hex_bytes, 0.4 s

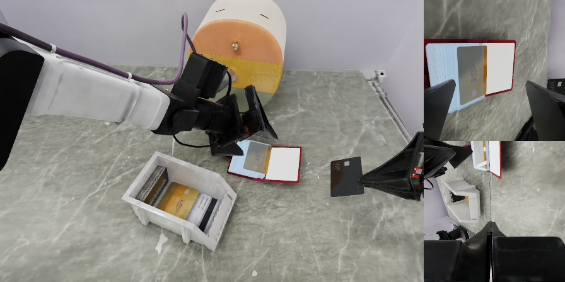R 278 376 255, -61 58 54, 58 79 -20, 0. L 105 434 384, 75 56 35, 64 -75 -17, 91. Camera 501, 2 75 66, 100 -3 0

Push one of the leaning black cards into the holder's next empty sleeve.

800800800800800800FFF83581D7DC7ED823801014
